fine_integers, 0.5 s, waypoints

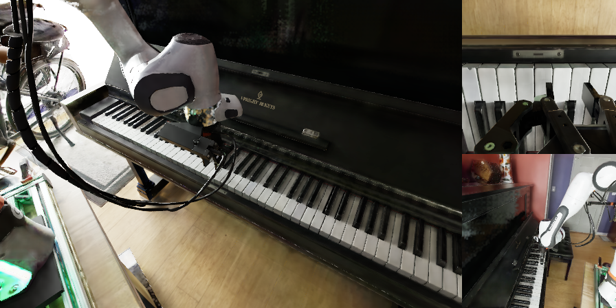R 464 -63 33, 0 0 -100, -30 96 0, 39. Camera 231 -475 533, 42 57 -70, 77 -64 -6
46427,-6340,3319,-4694,31058,37,3856

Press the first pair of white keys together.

46647,-6552,1496,-4737,31066,58,3884
